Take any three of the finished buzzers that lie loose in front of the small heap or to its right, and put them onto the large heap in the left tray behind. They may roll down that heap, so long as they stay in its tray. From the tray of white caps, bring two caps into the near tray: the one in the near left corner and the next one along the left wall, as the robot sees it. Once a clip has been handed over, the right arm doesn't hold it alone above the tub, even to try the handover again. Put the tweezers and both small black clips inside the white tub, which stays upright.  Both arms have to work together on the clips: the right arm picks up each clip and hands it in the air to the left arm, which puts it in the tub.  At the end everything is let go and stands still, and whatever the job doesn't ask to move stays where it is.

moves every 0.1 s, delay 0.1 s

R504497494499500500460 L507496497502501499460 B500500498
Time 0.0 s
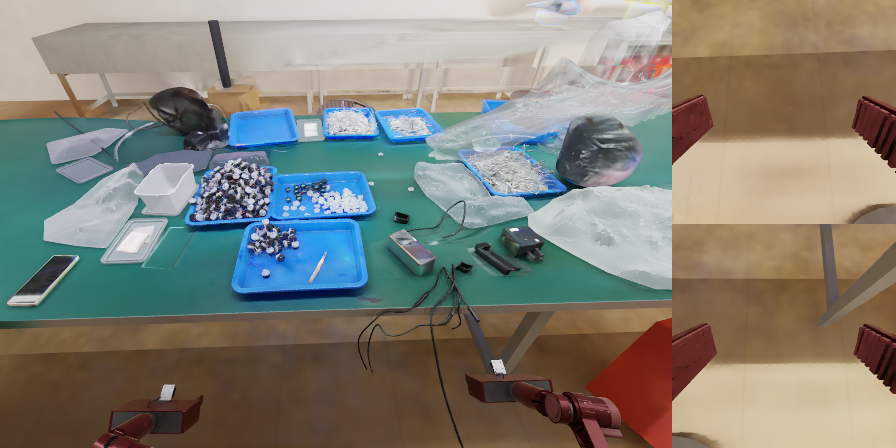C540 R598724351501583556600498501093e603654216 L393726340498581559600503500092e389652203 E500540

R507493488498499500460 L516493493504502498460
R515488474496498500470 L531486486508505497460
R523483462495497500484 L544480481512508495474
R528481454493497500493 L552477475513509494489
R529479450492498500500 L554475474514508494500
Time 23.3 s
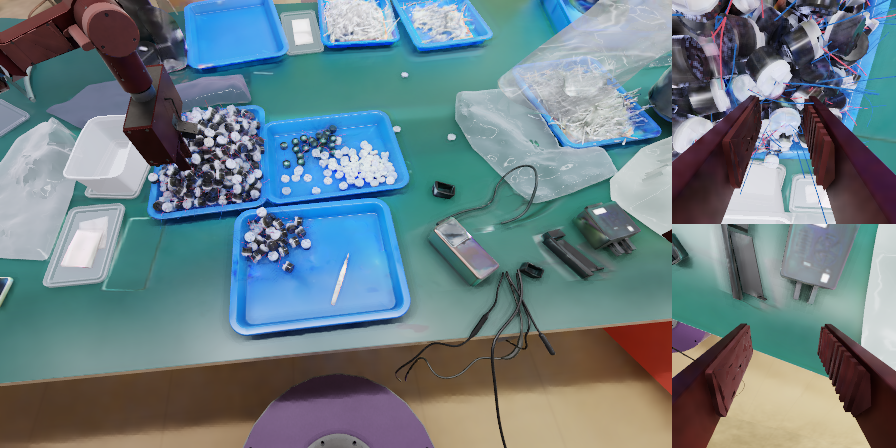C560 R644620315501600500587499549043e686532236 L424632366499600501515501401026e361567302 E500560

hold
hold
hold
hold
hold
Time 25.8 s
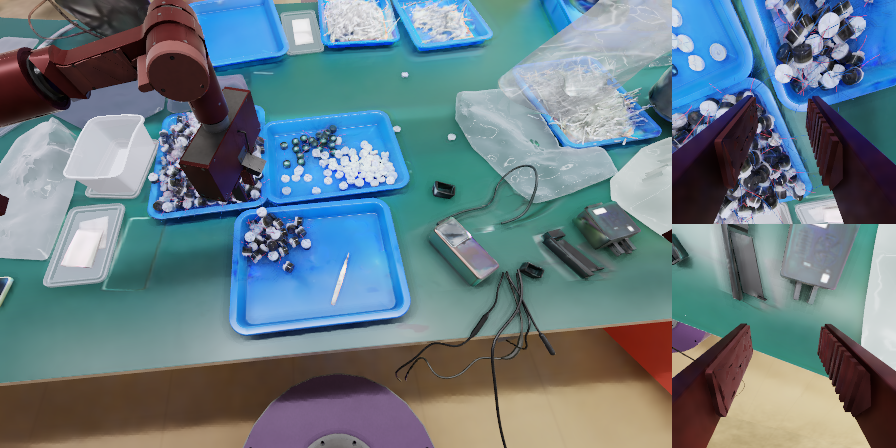C560 R644620315501600500587499549043e686532236 L463628342500600502474502403031e378565310 E500560

L547511470500514500500
L537513476500511500500
L528516482500509500500
L515515490499504500500
L506512496
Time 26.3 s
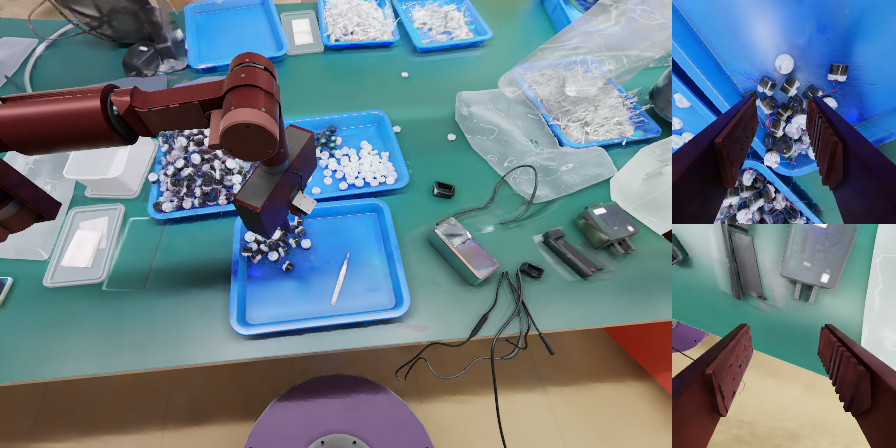C560 R644620315501600500587499549043e686532236 L482635330500600502456502410031e393568313 E500560

L501506499
hold
hold
hold
L503506498
L506511497
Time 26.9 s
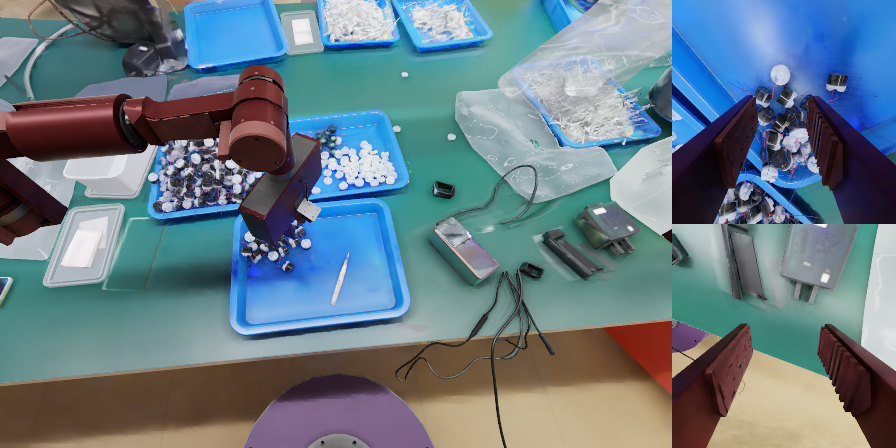C560 R644620315501600500587499549043e686532236 L483638329500600501455501411031e394570313 E500560

L509519496
L511525496
L507528497
L502527499
L500519499
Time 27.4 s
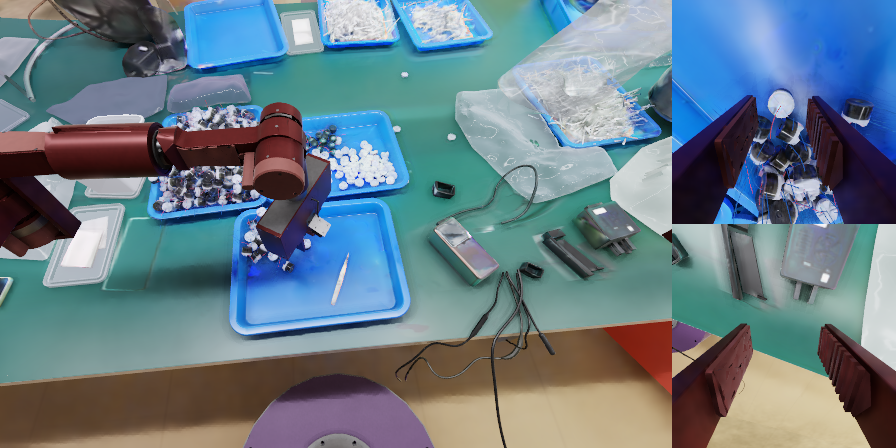C560 R644620315501600500587499549043e686532236 L487649327500600501455501411031e397575313 E500560

L500512500
L500506500500501500481
L499502500500501500481
L500500500501500500492
L500500500501500500494
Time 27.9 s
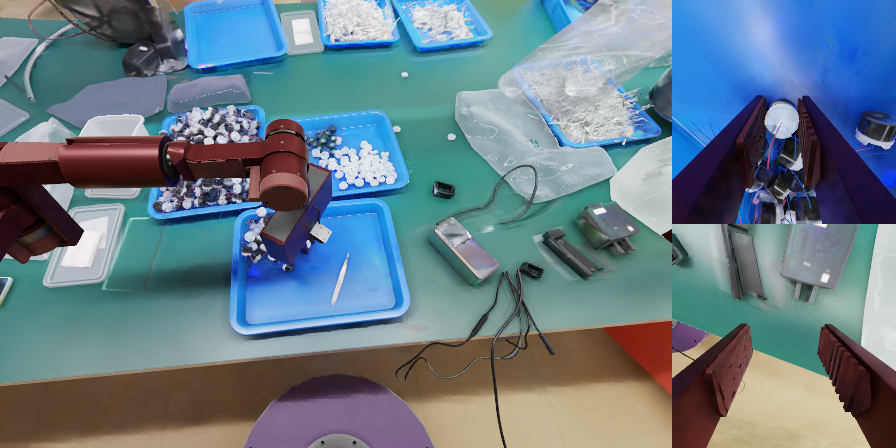C560 R644620315501600500587499549043e686532236 L487654327500600501454501411018e397577313 E500560

L500500501500500500494
L500500500500500500494
L500500500500500500504
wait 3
L500492500
L500485500
L499469501
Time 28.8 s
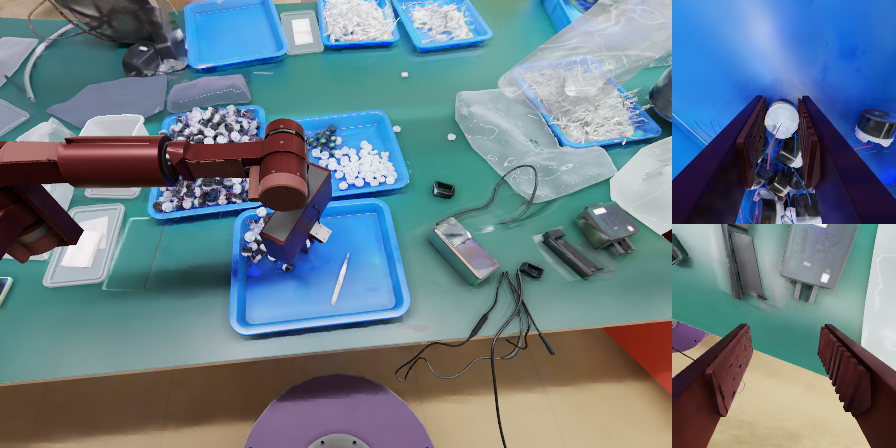C560 R644620315501600500587499549043e686532236 L487652327500600502454501411018e397576313 E500560

L498456501
L491456508500497500500
L484462512500495500500
L470473521501491500500
L460481529501488500500
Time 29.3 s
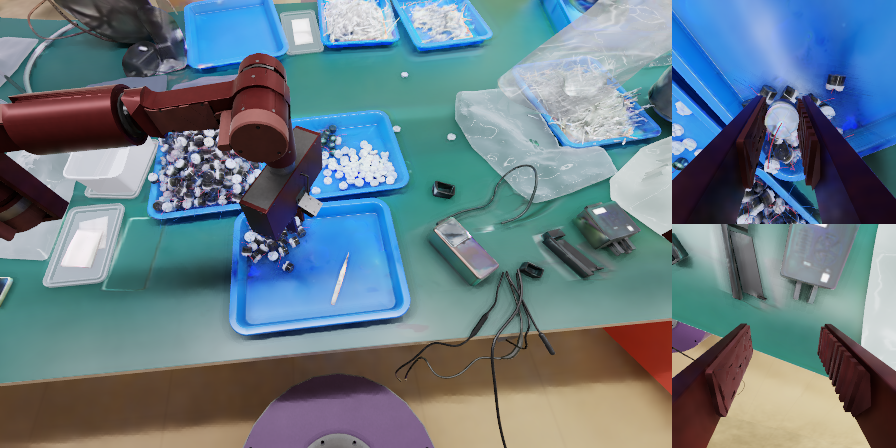C560 R644620315501600500587499549043e686532236 L482633331500600501459501409018e393567314 E500560

L453486533500487500500
L451487534500486500500
L450488534500486500500
L450488534500486500500
L450488534500486500500
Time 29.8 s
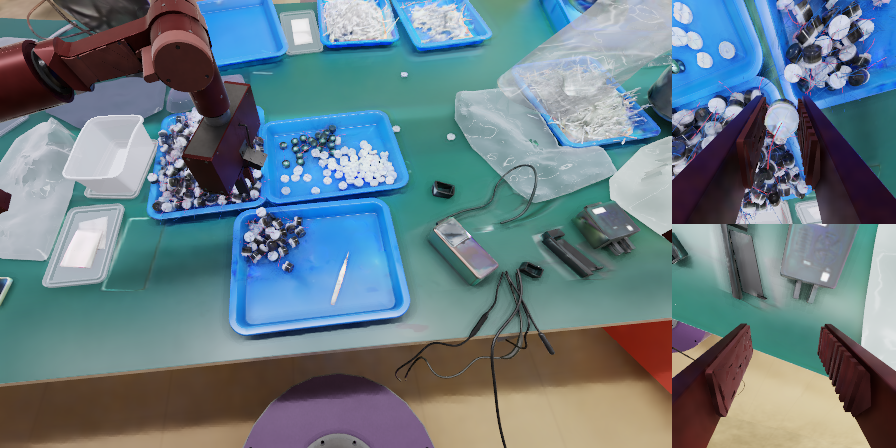C560 R644620315501600500587499549043e686532236 L457626348499600502482502402018e377564310 E500560

L450487534500486500500
L452488533500486500500
L454489532500487500500
L462498526500489500500
L469506521500491499500
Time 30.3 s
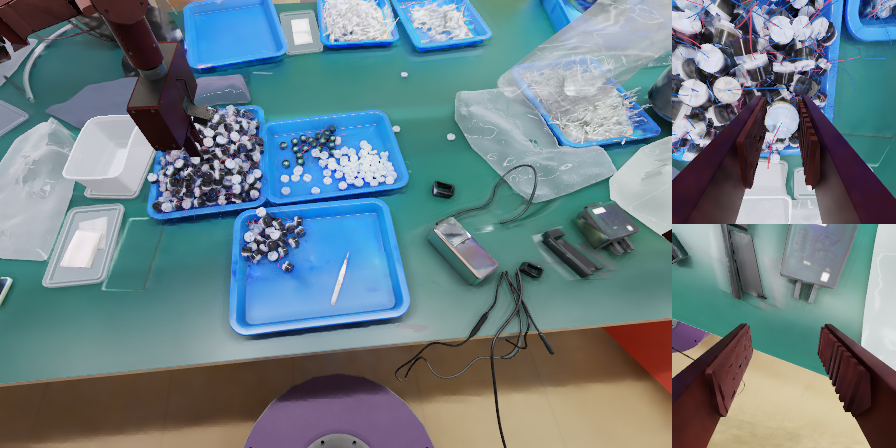C560 R644620315501600500587499549043e686532236 L433620365499600502507502400018e367561306 E500560

L480517513500495499500
L488525507500497500500
L495522502
L498515500
L499507500500500500514
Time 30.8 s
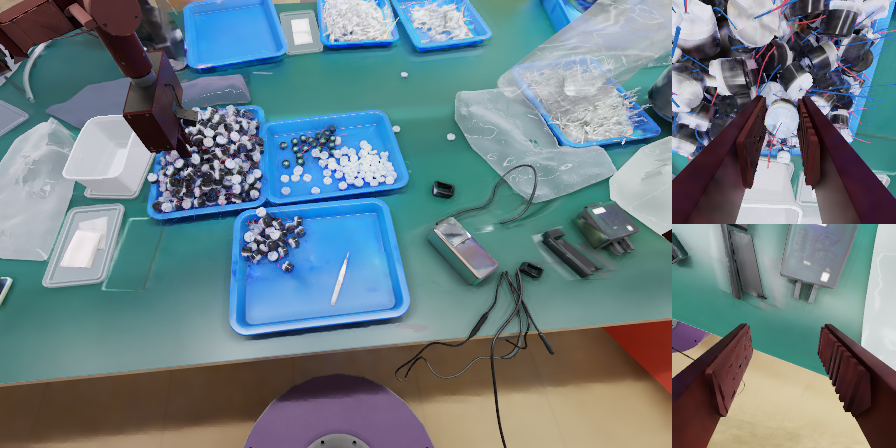C560 R644620315501600500587499549043e686532236 L425629370500600501514501401018e364564304 E500560

L500502500500500500507
hold
hold
hold
hold
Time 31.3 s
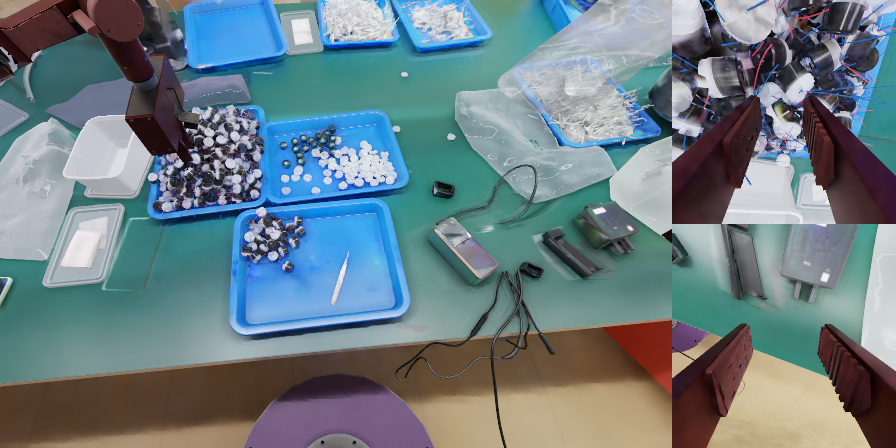C560 R644620315501600500587499549043e686532236 L425630370499600501514502401026e364565304 E500560

hold
hold
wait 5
L500492500
L500484499
L505477494500502500506
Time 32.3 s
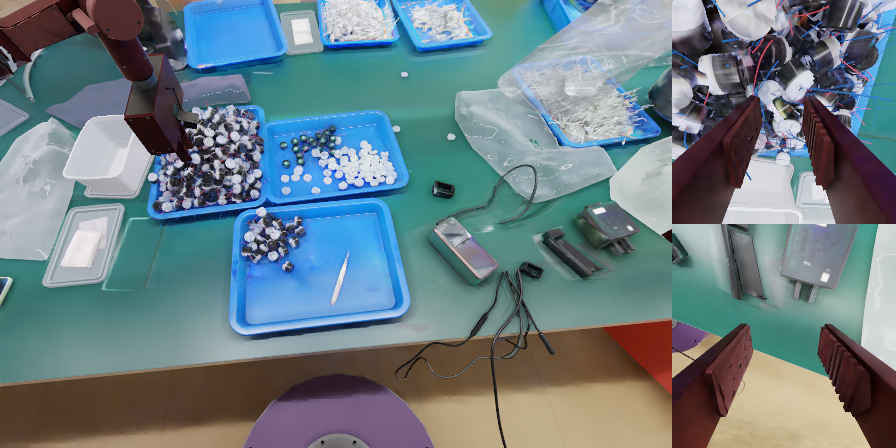C560 R644620315501600500587499549043e686532236 L425629370499600501514501401026e364565304 E500560

L511472489500504500506
L522483478500507500500
L530496468501510500500
L536506461500513500500
L539511457500515500500
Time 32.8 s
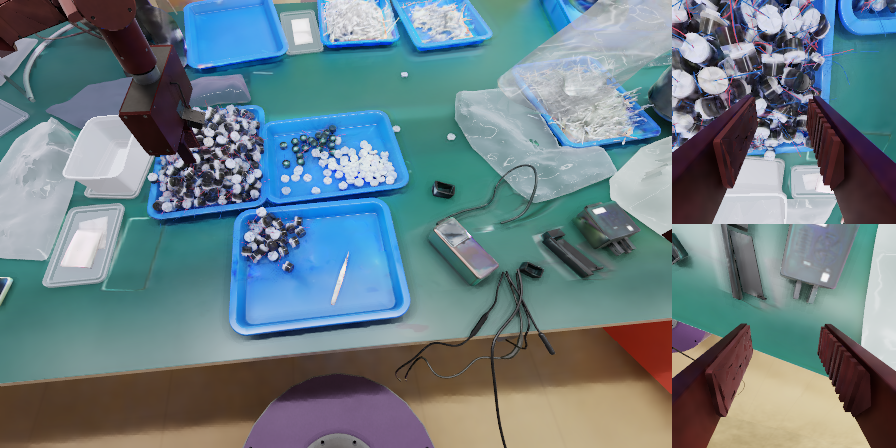C560 R644620315501600500587499549043e686532236 L435621360499600502502502400031e365562305 E500560

L542512454500515500500
L542512454500515500500
L542513455500515500500
L542513455500515500500
L540513456500515500500
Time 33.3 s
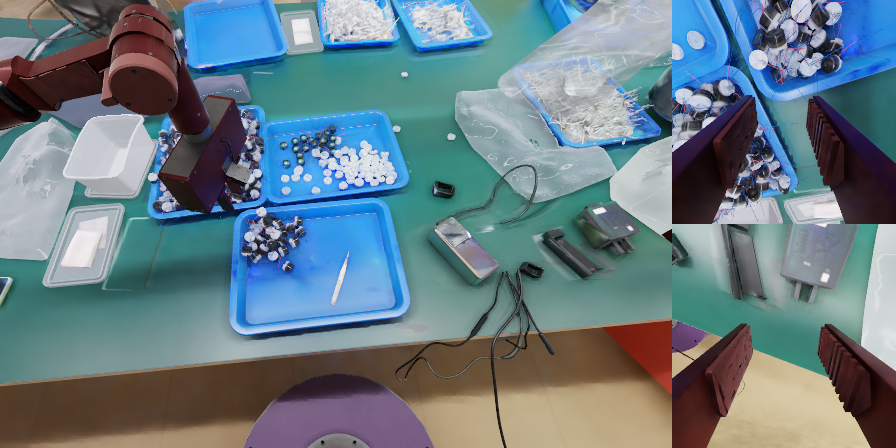C560 R644620315501600500587499549043e686532236 L457627336500600502475502403031e372566307 E500560

L539512457500514500500
L531514466500511500500
L524517474500509500500
L513516486500505500500
L505513494
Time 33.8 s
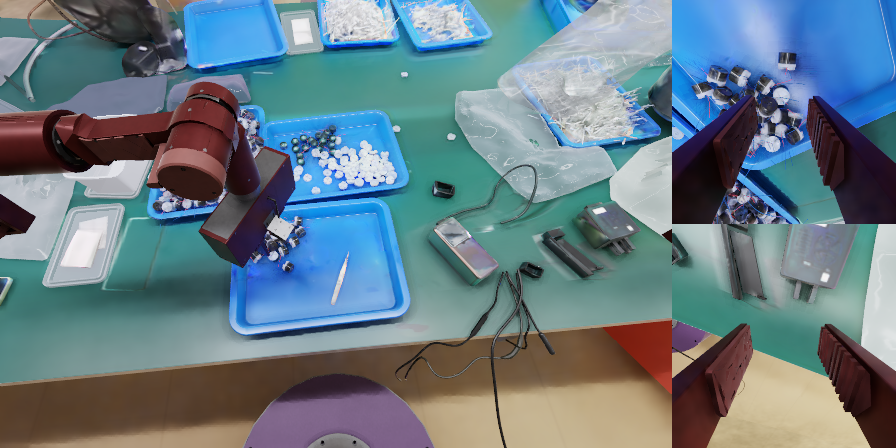C560 R644620315501600500587499549043e686532236 L473635318500600502455502411031e383570311 E500560

L501506499
hold
hold
hold
L503505498500502500500
L507511496500503500500
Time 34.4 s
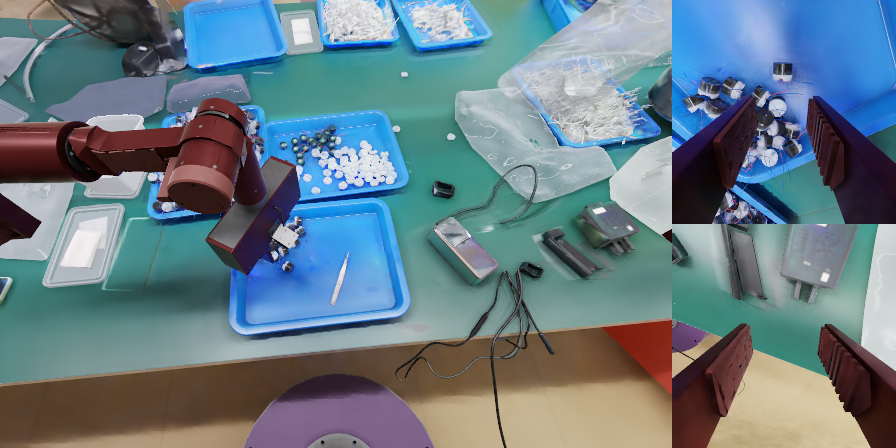C560 R644620315501600500587499549043e686532236 L474638317500600502454502411031e384572311 E500560

L510520494500504500500
L512526493500505500500
L507528496
L502527498
L500520499
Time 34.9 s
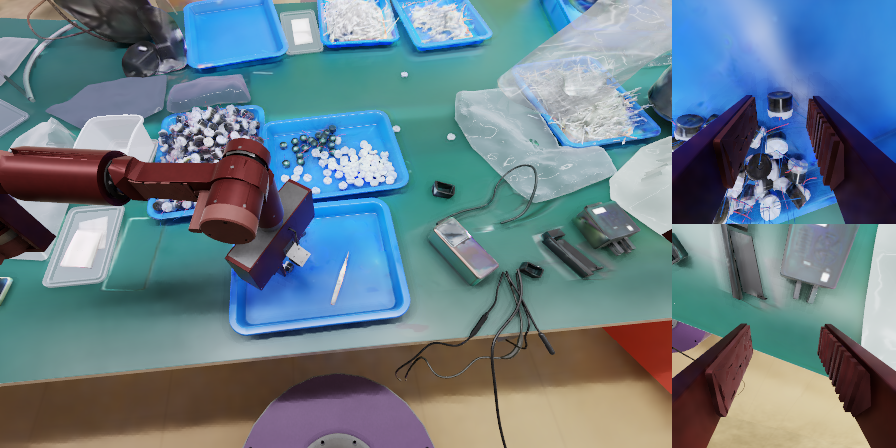C560 R644620315501600500587499549043e686532236 L479649314500600502449502414031e388577311 E500560

L500513499
L500506500500500500480
L499502500500500500480e500506498
L500500501500500500492
L500500500500500500494
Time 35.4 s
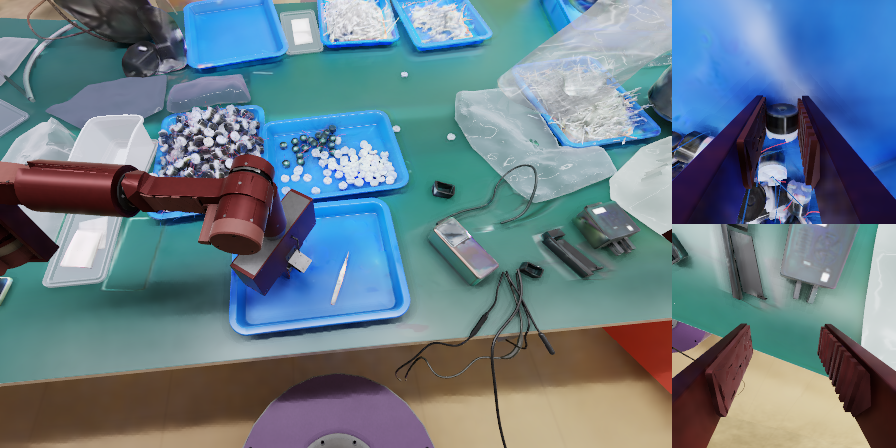C560 R644620315501600500587499549043e686532236 L479654314500600502449502414018e388580310 E500560

L500500500500500500494
L500500500500500500494
L500500500500500500504
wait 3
L500493500
L500485500
L499470501
L499457501
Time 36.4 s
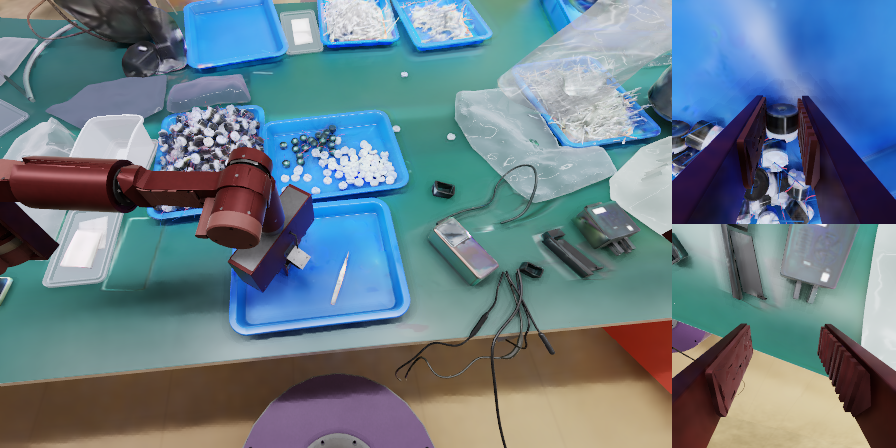C560 R644620315501600500587499549043e686532236 L478650315500600502449501414018e387579310 E500560

L495457509500497500500
L489462515500495500500
L479472527500490500500
L472481538501486500500
L467487543500484500500
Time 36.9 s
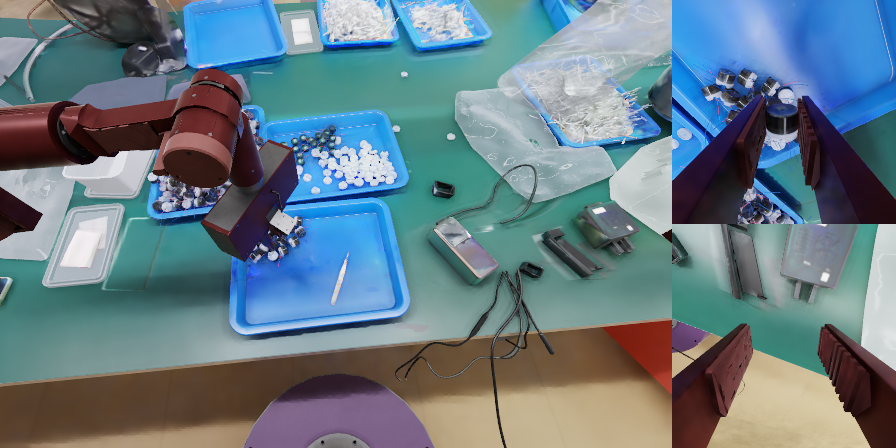C560 R644620315501600500587499549043e686532236 L472632322500600501458501409018e383569311 E500560

L464488545500483500500
L463489547500483500500
L463489547500483500500
L463489546500483500500
L464489546500483500500
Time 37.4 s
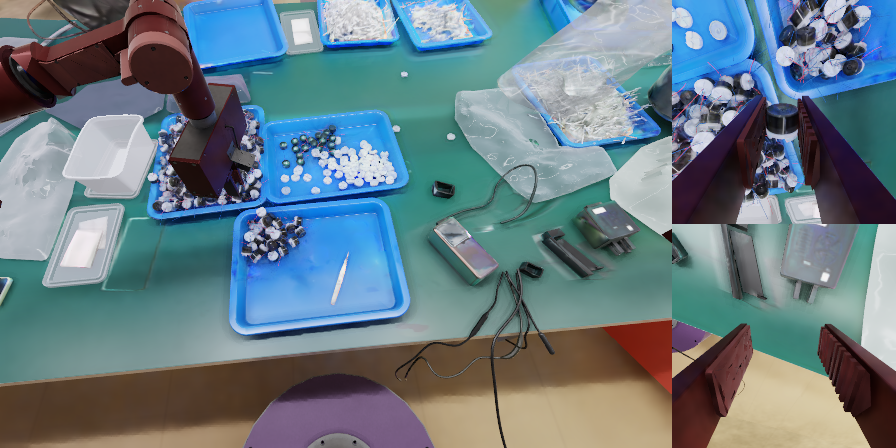C560 R644620315501600500587499549043e686532236 L453626347499600501488501401018e374566308 E500560

L467491542501485500500
L470494537501486500500
L478503527500490500500
L485511519500493500500
L493512510500496500500
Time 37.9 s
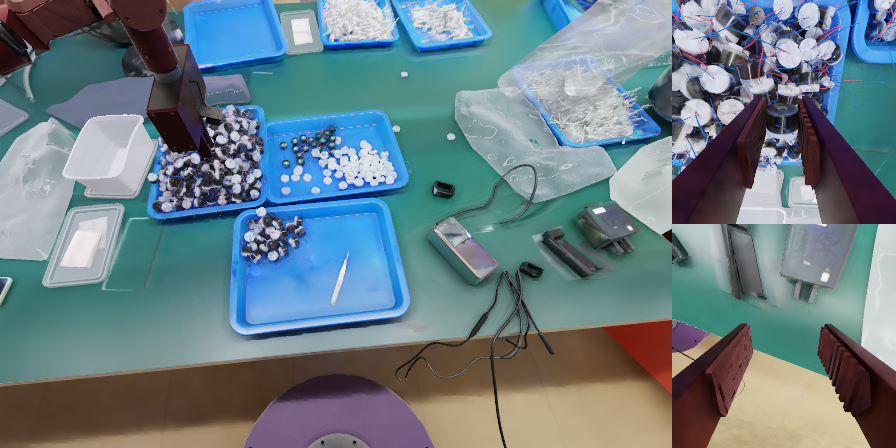C560 R644620315501600500587499549043e686532236 L439623366499600502512502401018e371563307 E500560

L497512503
L499507500500500500514
L500502500500500500509
hold
hold
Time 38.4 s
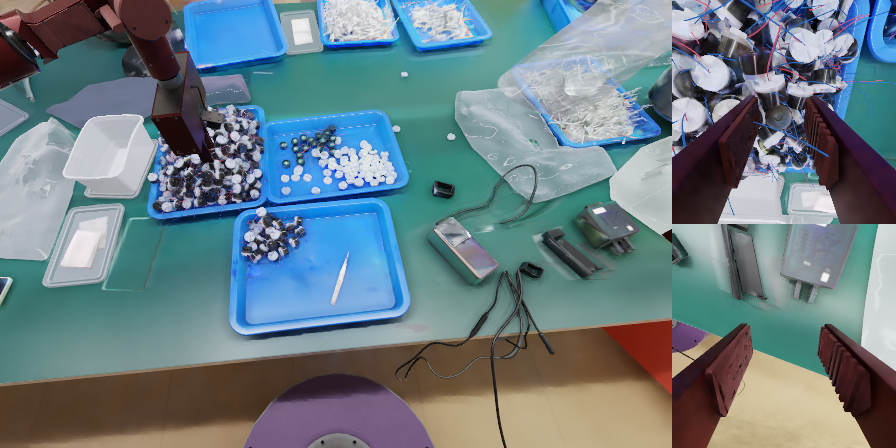C560 R644620315501600500587499549043e686532236 L438627367499600501514502401028e371565307 E500560

hold
hold
hold
hold
hold
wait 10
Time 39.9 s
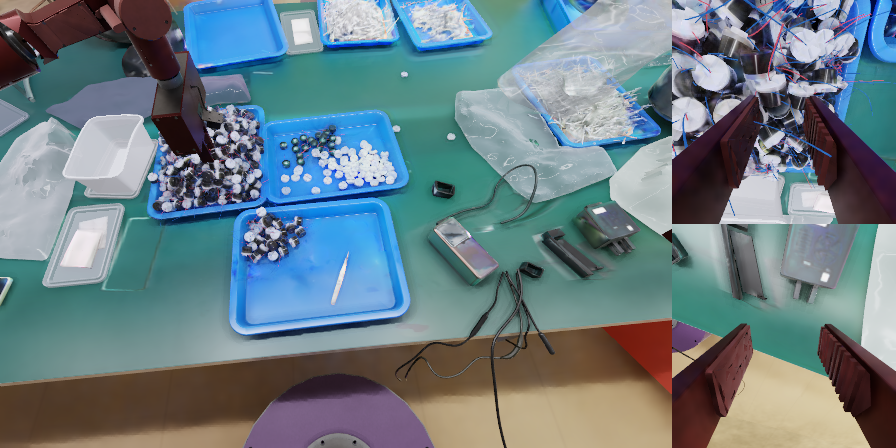C560 R644620315501600500587499549043e686532236 L438627367499600502514502401027e371565307 E500560

hold
hold
hold
hold
hold
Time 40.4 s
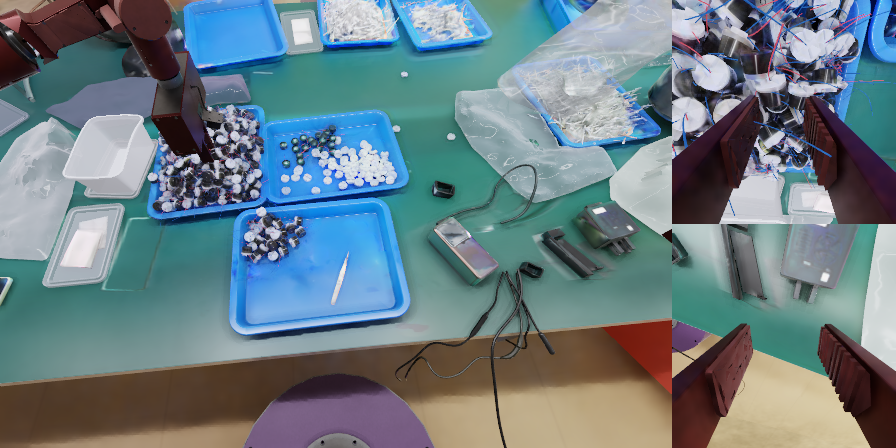C560 R644620315501600500587499549043e686532236 L438627367499600502514502401027e371564307 E500560

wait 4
L500492500
L501484500
L508483498
L515483497
L528500493
L538516490
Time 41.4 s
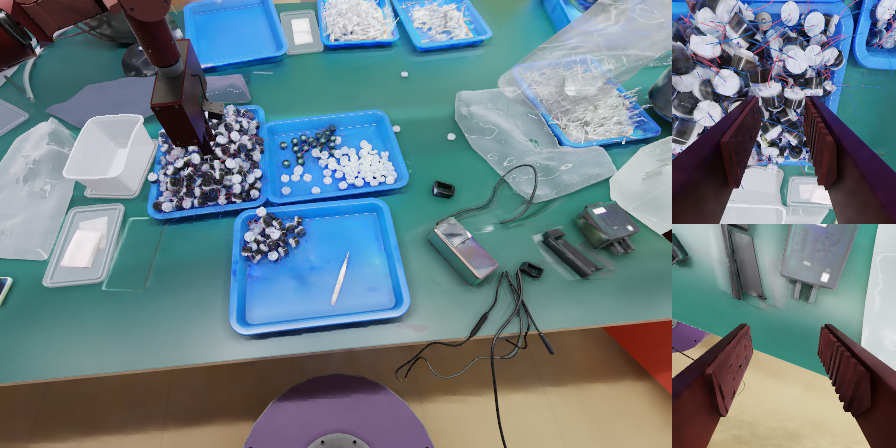C560 R644620315501600500587499549043e686532236 L442621367499600502514502401027e374562309 E500560

L545527487
L548531487
L541527489
L533522491
L521514494
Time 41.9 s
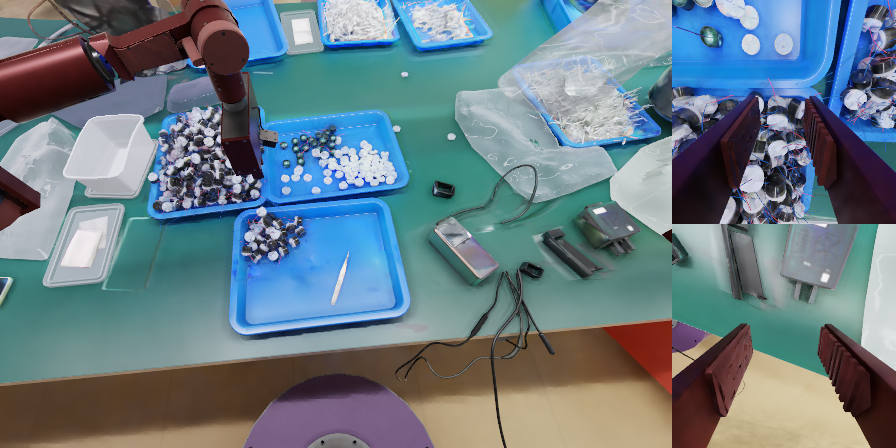C560 R644620315501600500587499549043e686532236 L464634361499600502514502401027e387567312 E500560

L513509496
L506504498
hold
hold
hold
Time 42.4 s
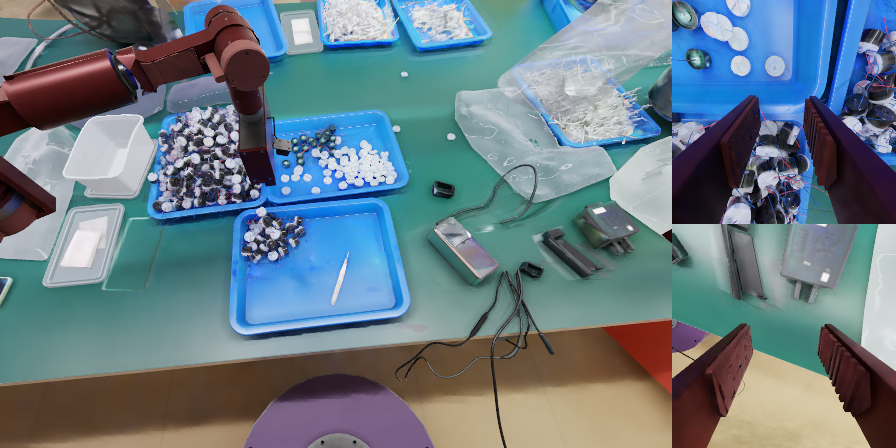C560 R644620315501600500587499549043e686532236 L468637360499600502514502401027e391569313 E500560

L505505502
L509510505
L513519507
L516525508
L510529504
L503529501
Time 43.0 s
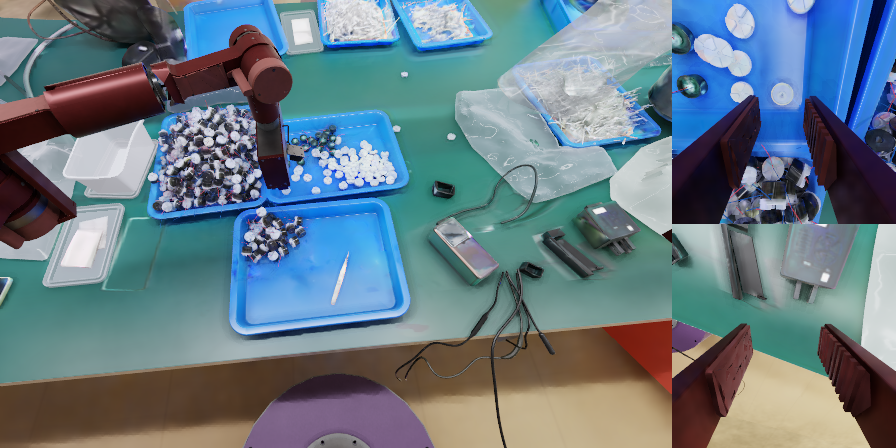C560 R644620315501600500587499549043e686532236 L474646363500600502514502401027e397572314 E500560

L500521499
L500514499
L499507500500500500484
L500502500500500500484
L500500500500500500493
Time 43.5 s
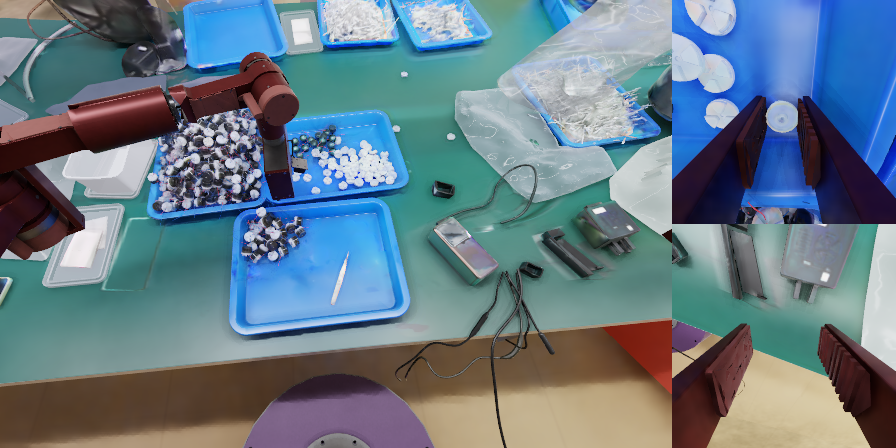C560 R644620315501600500587499549043e686532236 L474654363499600502515502401018e398576313 E500560

L500500500500500500494
L500499500500500500494
L499499500500500500504
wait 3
L500493500
L500486500
L500470500
L500457500
L505458494
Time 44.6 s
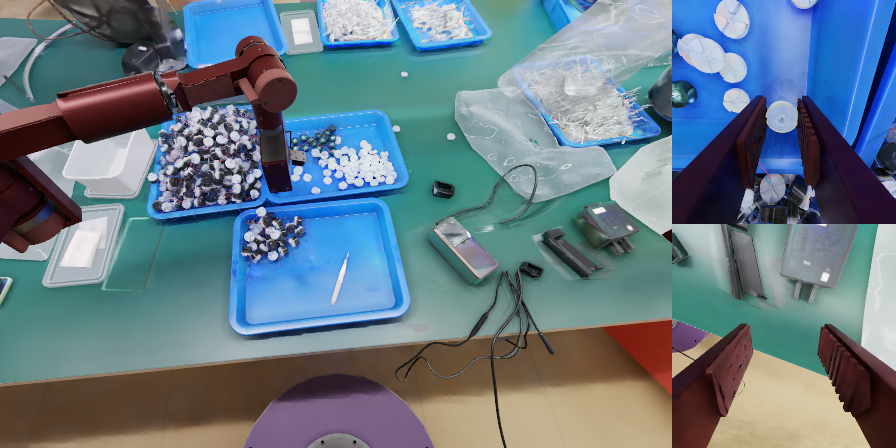C560 R644620315501600500587499549043e686532236 L474646363499600501514502401018e398572314 E500560

L510464488
L518477475
L526488465
L530496458
L532499455
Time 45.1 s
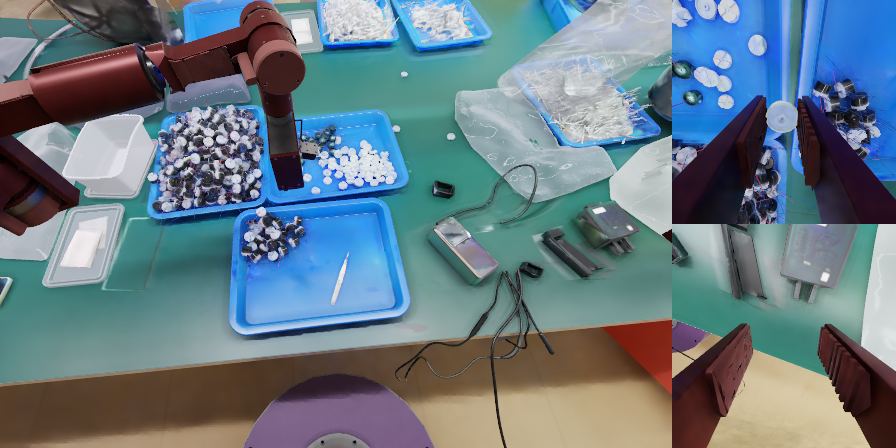C560 R644620315501600500587499549043e686532236 L483633351499600502515502401018e400566315 E500560

L528507461
L523515468
L514528480
L507538489
L503538494
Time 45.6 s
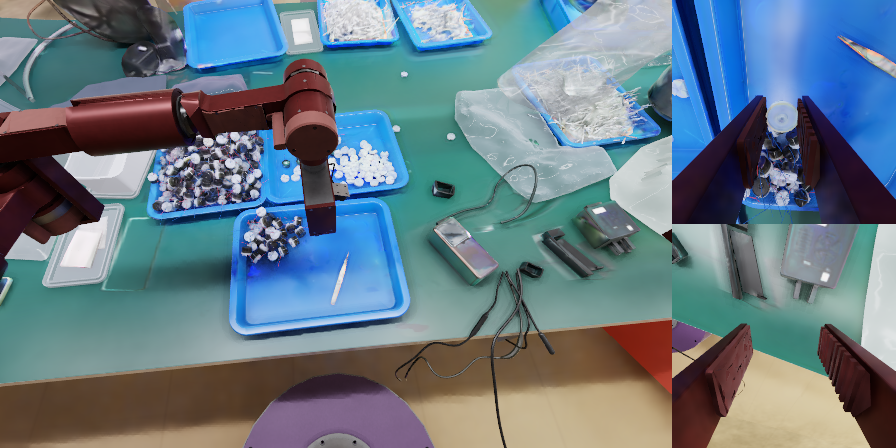C560 R644620315501600500587499549043e686532236 L495641334499600502514502401018e406571314 E500560

L500534498
L499524500
L499515500
L500506500500500500514
L500502499500500500509
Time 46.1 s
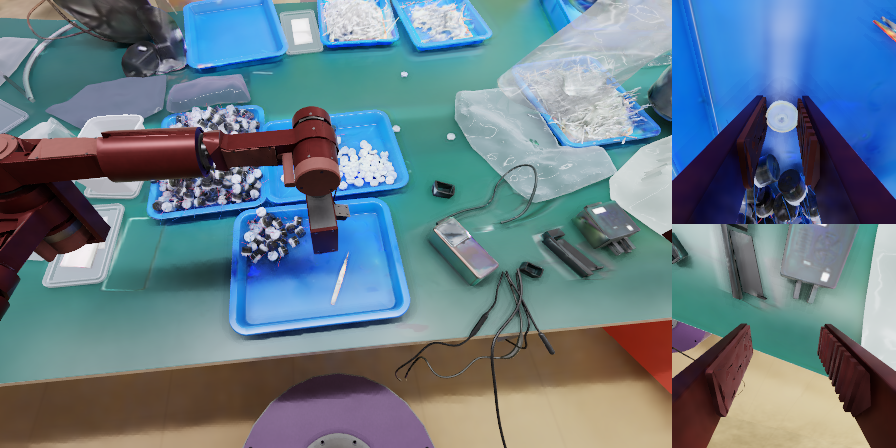C560 R644620315501600500587499549043e686532236 L495654333499600501514502401022e407578313 E500560

hold
hold
hold
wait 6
L500492501
L500485500
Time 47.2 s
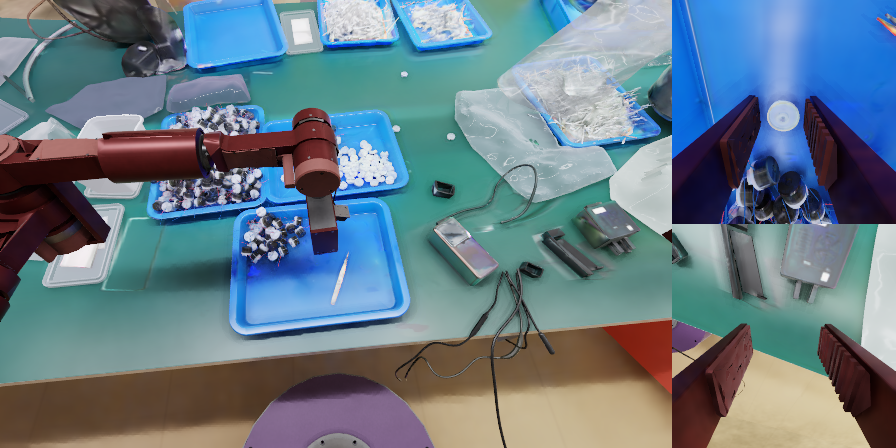C560 R644620315501600500587499549043e686532236 L495654333499600501514502401027e407577313 E500560

L500470501
L499457501
L495458508
L490465514
L481477526
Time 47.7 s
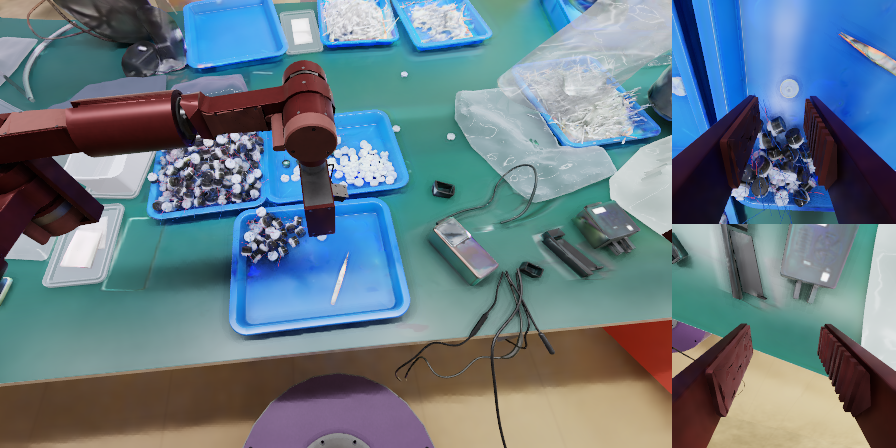C560 R644620315501600500587499549043e686532236 L494638335499600501514501401027e405570315 E500560

L473488537
L467495544
L464498547
L465500546
L466500544
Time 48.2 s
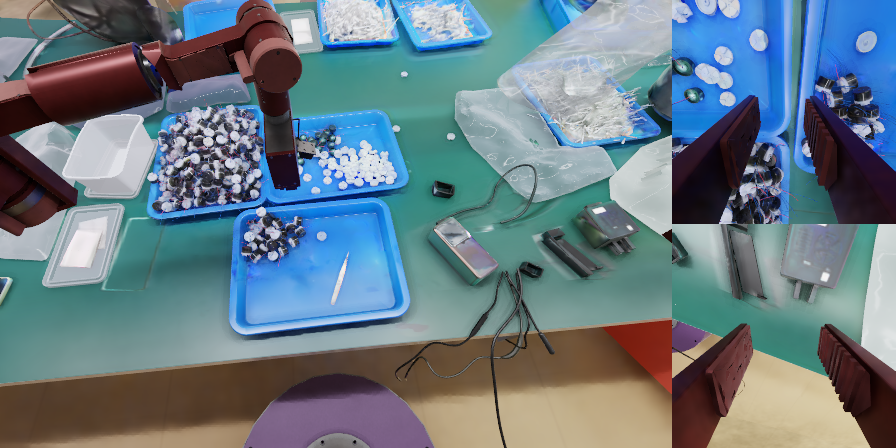C560 R644620315501600500587499549043e686532236 L478633356499600502514502401027e398566315 E500560

L473505535
L480510526
L490511514
L496511505
L499506501
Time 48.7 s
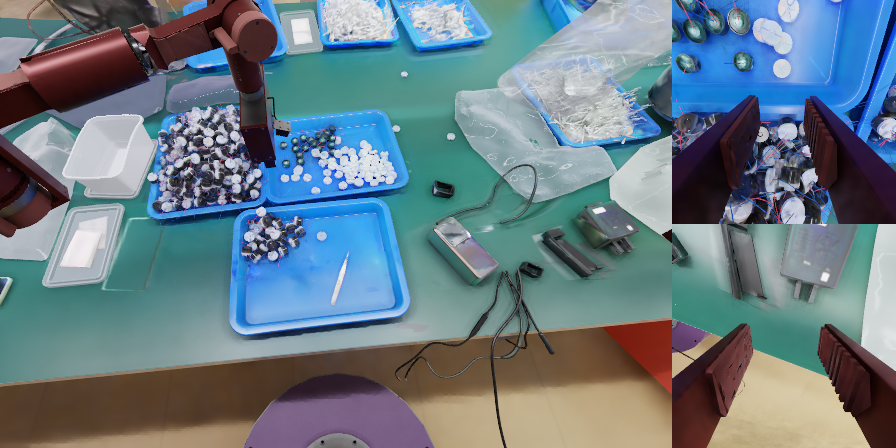C560 R644620315501600500587499549043e686532236 L468636370499600502515502401027e396566314 E500560

hold
hold
hold
L504505501
L509511502
L513520502
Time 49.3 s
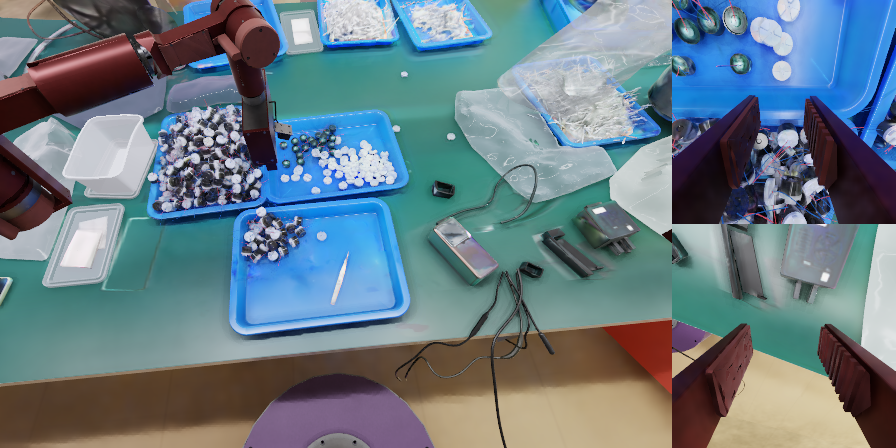C560 R644620315501600500587499549043e686532236 L469639371499600502515502401027e397568314 E500560

L514526503
L508528501
L503528500
L500521499
L500514499
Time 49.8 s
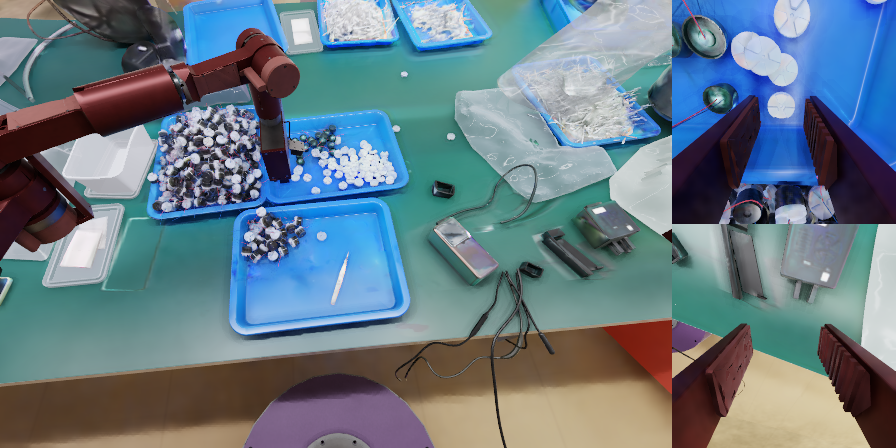C560 R644620315501600500587499549043e686532236 L473652372499600502515502401027e402573314 E500560

L500506500500500500484
L500502500500500500484
L500500500500500500493
L500499500500500500494
L500499500500500500494
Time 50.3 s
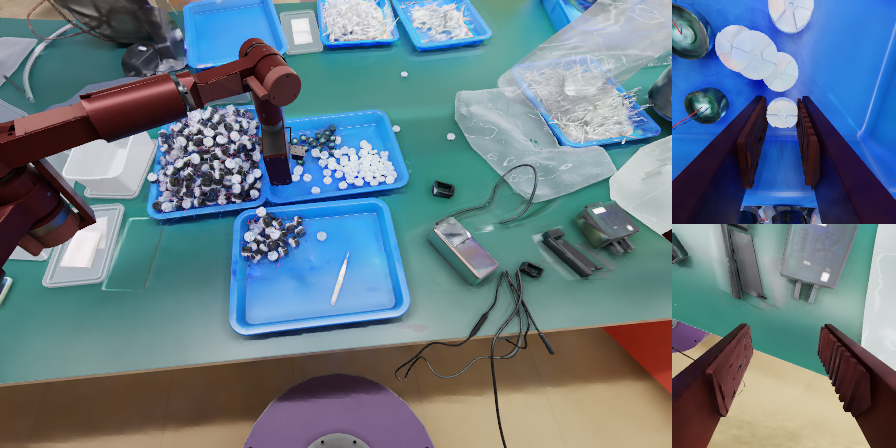C560 R644620315501600500587499549043e686532236 L473654371499600501515502401018e402574314 E500560

L500500500500500500504
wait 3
L500493500
L500486500
L502474498
L504464495
L512469487
L518477479
L526488468
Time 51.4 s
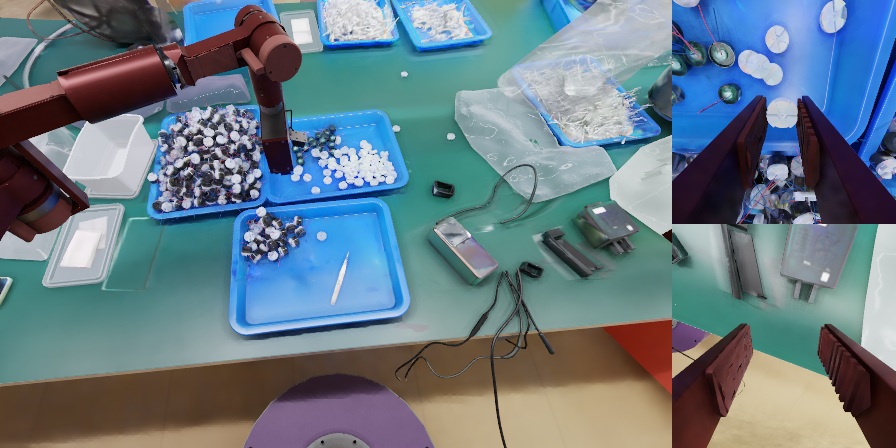C560 R644620315501600500587499549043e686532236 L476641368499600502515502401018e403569315 E500560

L534496460
L537499456
L537500455
L535502459
L532504462
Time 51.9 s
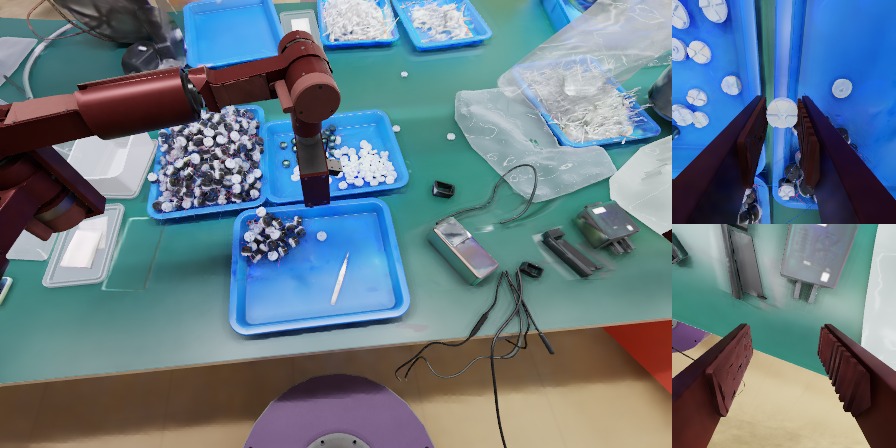C560 R644620315501600500587499549043e686532236 L494639346499600502515502401018e408569315 E500560

L524514471
L518524480
L509530489
L503531495
L500522498
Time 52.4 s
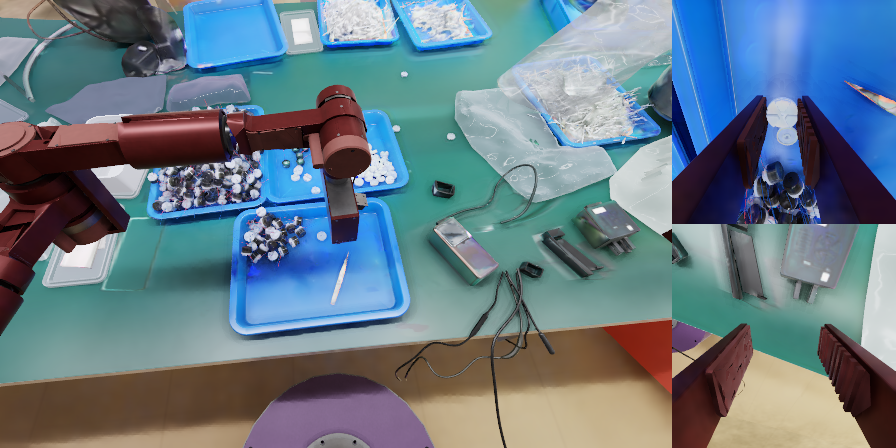C560 R644620315501600500587499549043e686532236 L504649335499600502514502401018e415574314 E500560

L500513499
L500506500500500500514
L500502500500500500509
hold
hold
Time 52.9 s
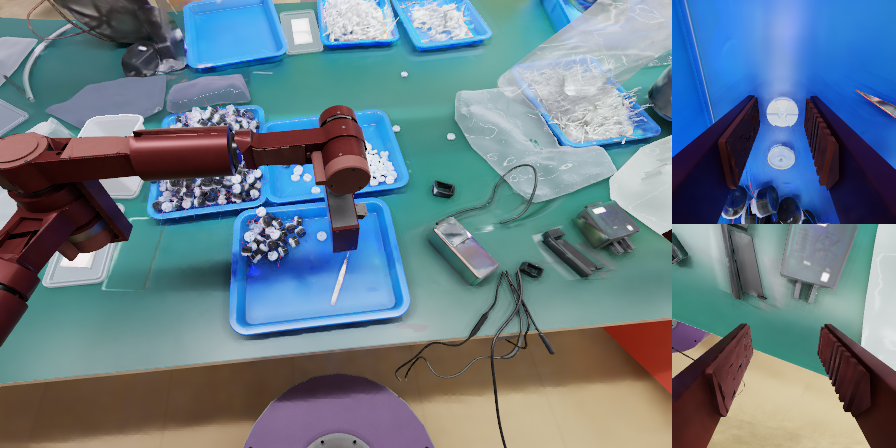C560 R644620315501600500587499549043e686532236 L504654334499600501514501401028e415577313 E500560

hold
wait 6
L500491500
L500483500
L500473495500493500500
L500466489500486500500
